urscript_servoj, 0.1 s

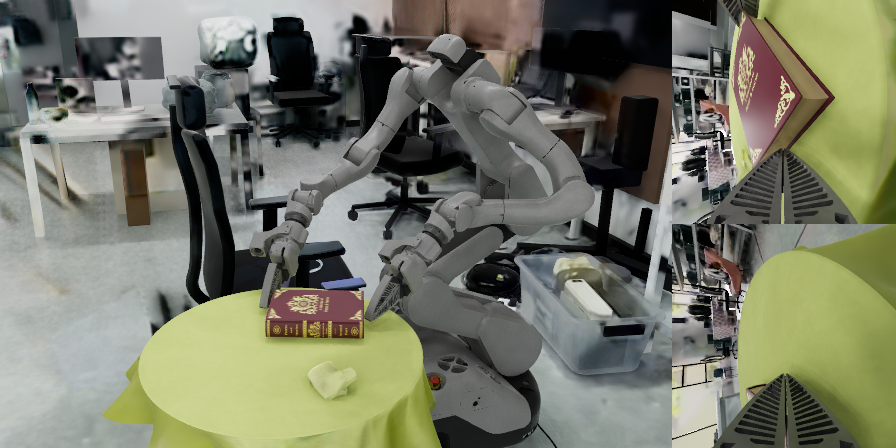R joints -12 6 -46 -55 112 -13 -27, 651 291 22, 51 70 -50, -30 -40 -87, 0. L joints 94 34 -6 -140 63 45 -35, 435 440 25, 77 33 -54, -50 -22 -84, 0. Camera 970 1691 748, -32 -88 -34, -94 34 0
servoj([-0.2112, 0.1038, -0.8076, -0.9558, 1.9574, -0.2241, -0.4632]) # right
rq_move(255) # right
servoj([1.6411, 0.5982, -0.1010, -2.4442, 1.1052, 0.7850, -0.6180]) # left
rq_move(255) # left

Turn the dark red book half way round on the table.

servoj([-0.2652, 0.0719, -0.8041, -1.0585, 1.9500, -0.1879, -0.5137]) # right
rq_move(254) # right
servoj([1.6215, 0.6093, -0.1369, -2.4095, 1.0662, 0.7540, -0.6174]) # left
